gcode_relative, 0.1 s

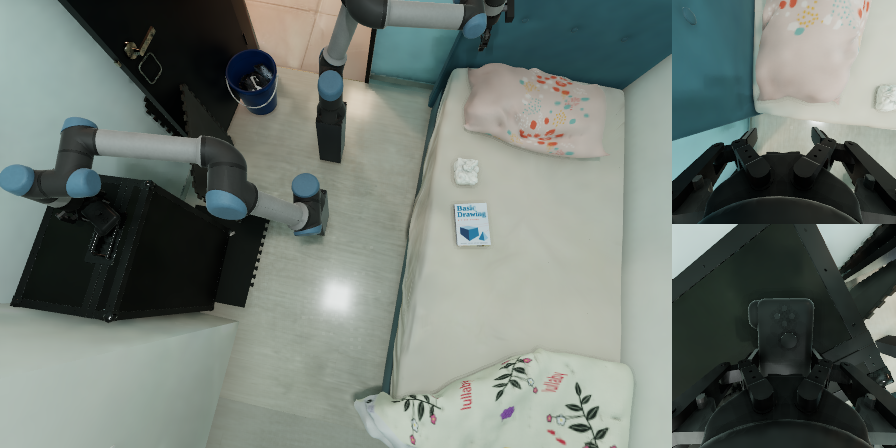R -647 -554 872, -7 0 -100, 46 89 -3, 73. L 610 511 782, 17 4 -98, 9 -100 -3, 85. Camera 221 -673 1881, -5 23 -97, 98 21 0

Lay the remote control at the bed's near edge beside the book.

T1 G91 G1 X0.1 Y-0.1 Z5.5 A0.0 B0.0 C0.0 S33.0
T2 G91 G1 X0.0 Y0.0 Z0.0 A0.0 B0.0 C0.0 S84.9
